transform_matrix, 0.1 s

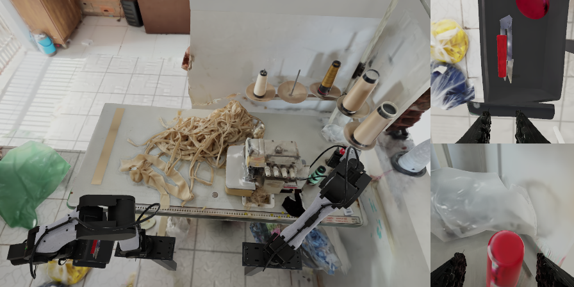R 438 -559 43, 90 -34 -27, -36 -93 -1, 53. L -22 446 62, 18 8 -98, -1 -100 -8, 21. Camera -136 -28 1000, 52 3 -86, 7 -100 1
right matrix: 0.251 -0.357 0.900 0.438 -0.102 -0.934 -0.342 -0.559 0.963 -0.006 -0.271 0.043; gripper: 0.053
left matrix: 0.984 -0.005 0.180 -0.022 -0.020 -0.996 0.082 0.446 0.179 -0.084 -0.980 0.062; gripper: 0.021

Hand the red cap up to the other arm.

right matrix: 0.249 -0.362 0.898 0.450 -0.106 -0.932 -0.346 -0.565 0.963 -0.009 -0.271 0.044; gripper: 0.054
left matrix: 0.984 -0.006 0.177 -0.022 -0.023 -0.995 0.095 0.446 0.175 -0.098 -0.980 0.075
